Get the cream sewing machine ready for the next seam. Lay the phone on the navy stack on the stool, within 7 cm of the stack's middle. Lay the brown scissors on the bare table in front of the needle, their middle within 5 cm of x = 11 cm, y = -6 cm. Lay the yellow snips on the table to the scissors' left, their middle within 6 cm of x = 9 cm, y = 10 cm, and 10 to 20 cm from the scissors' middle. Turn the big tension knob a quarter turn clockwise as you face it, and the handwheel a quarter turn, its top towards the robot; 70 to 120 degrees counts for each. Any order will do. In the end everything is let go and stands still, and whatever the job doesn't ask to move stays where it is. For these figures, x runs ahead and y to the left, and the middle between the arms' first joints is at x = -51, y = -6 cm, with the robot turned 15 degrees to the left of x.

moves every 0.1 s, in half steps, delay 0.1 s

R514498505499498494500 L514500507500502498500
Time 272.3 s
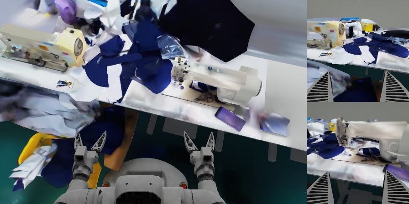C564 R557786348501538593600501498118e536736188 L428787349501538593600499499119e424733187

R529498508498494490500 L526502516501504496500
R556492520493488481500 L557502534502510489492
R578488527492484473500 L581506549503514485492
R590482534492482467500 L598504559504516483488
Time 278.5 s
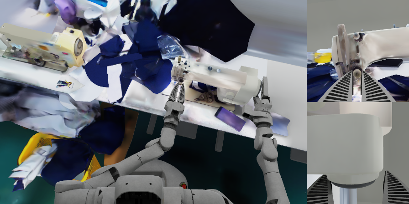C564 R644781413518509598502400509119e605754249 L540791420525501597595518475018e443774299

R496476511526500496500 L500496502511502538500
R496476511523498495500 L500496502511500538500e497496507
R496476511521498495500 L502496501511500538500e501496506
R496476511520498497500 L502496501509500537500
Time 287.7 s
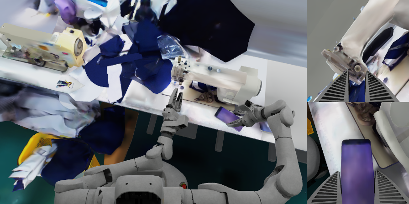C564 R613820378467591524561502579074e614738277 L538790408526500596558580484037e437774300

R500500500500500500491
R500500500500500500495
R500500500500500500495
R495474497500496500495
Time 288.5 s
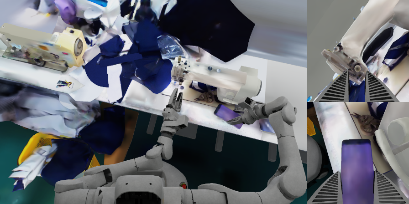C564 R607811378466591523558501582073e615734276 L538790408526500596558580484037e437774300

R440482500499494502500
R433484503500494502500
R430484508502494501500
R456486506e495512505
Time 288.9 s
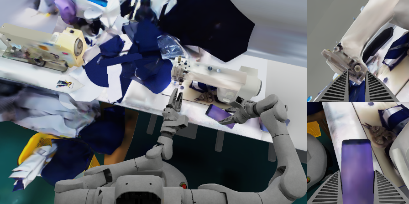C564 R595808378464591522554501584073e616733276 L538790408526500596558580484037e437774300

R462490505500498502500e494514508
R462490505500498502500
R464488504500496502500
R470490505
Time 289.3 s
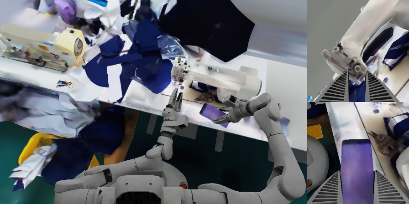C564 R588807379463590521552501585073e615735277 L538790408526500596558580484037e437774300

R477492505
R481492505
R484492504500498502500
R486494503
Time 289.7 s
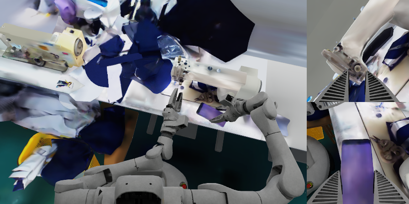C564 R584806379463590521552501586073e615735278 L538790408526500596558580484037e437774300

R486494503
R486494503
R488496501
R492496502
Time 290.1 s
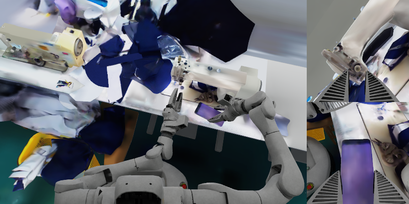C564 R582806379462590521551502586073e614736278 L538790408526500596558580484037e437774300

R496496501
R498496500
R498498500
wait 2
R492498502 L485500497497498497500
R486498503 L470498495494496493500
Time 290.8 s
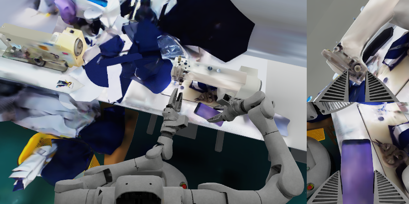C564 R581805379462590521551502586073e614736279 L537790408526500597559579484037e435775299

R469498507500496502500 L434498489488492484500
R455498511 L408498483482490477500
R434490517502496501500 L392502476479488472507
R421490523502496501500 L389502473479488472507
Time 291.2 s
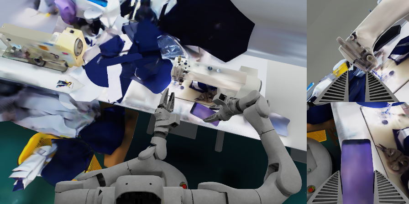C564 R573806380461590520549502587073e612738282 L520787406519506598571568482039e426777292

R404488527502494501500 L389504473479488472507
R390484532504492501500 L389504475479488472500
R381480534505492503500e471514562 L389506481480488474505
R377480535505492503500e468508567 L390508485482486475500e460504417
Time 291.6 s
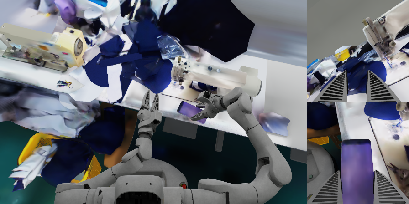C564 R553807383460590517545503589073e607743291 L496786403512516598585550482046e415779278

R381476536505494503500 L389512491482484477505e473504422
R379478535505494503500 L394518494482484475500
R376488525505496503500 L395518506485482479505
R373490520505496503500 L396518512487480480500
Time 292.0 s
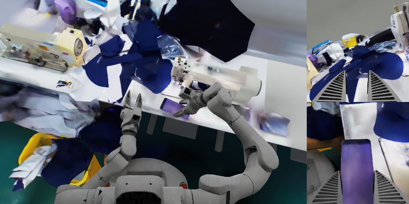C564 R530805388458589518542502591073e598747303 L472787404503524597593535489051e409779266

R373498511e439516557 L397520518488480482505
R373500509503498503500e432516553 L398520520488480482500
R376500505503500503500 L396518520488480482506
R373506495501502504500 L396516522488480482500
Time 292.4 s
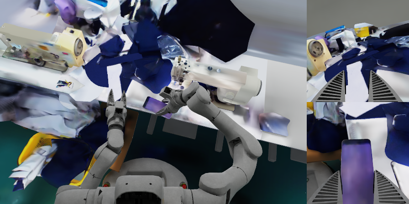C564 R506807390457588519542501591073e587750313 L449791408491533594597523501056e410780262

R376512490500504502500 L398516522488480482505
R379510500504508501500e452464558 L399516524490480482500e531510511
R368512498504510501500e430484553 L399516526490480482505
R359512494502508501500e410502544 L400516528487480480500
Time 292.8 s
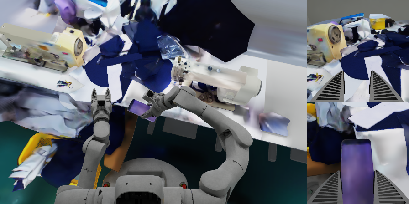C564 R486811387457588520545502589073e576749321 L426794413481541589598513514062e414781264

R354514489503508503500e394518531 L401514532488480482505
R361514485503506503500 L401514535490480484500
R374528480500506502500 L404518539488482484505
R378542471 L405518543488482484500
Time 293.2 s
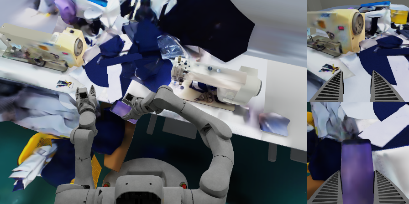C564 R461815386458587525550500586073e558752325 L404799418474552581596504528067e417780274

R390564470496502501500e423510497 L407518549489484486505
R403576480498504499500e434500499 L409522552487486489500
R425582495497504497500 L412524555486486491505
R437590496497502497500 L415522559488488493500
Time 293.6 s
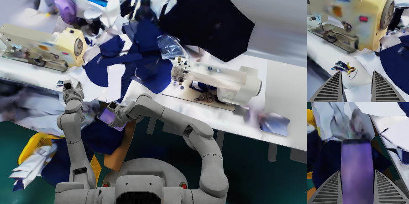C564 R444831381461589523552501586073e543755324 L384805427469562572592501539071e414776289

R449600493497500497500 L426518552490490494500e457454570
R453604493497500497500 L432512545491490496500e458454559
R461594493497500497500 L450504530495492497500
R468580493497500497500 L470496521498496499500
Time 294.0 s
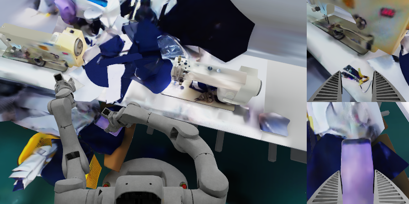C564 R436852380464591521552501585073e532755321 L371809434466568565589501545073e408769300

R479556497 L489496513
R485538497 L497496507
R492520500 L503498503
R494508499 L503498503
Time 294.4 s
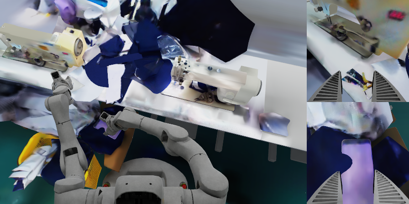C564 R434861379465592520552501585073e525755318 L369809435466568565589501546073e407767302

R496500501500500502519 L503498505
R496500501500500502519 L503498503
R498500500500500502513 L501498504
hold
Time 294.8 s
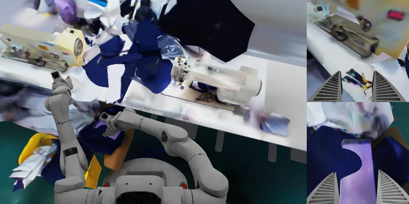C564 R434861379465591520552501585090e525756317 L370809435466568565589501545073e407767302

hold
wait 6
R500484500
R500470500
R513438501500500502500
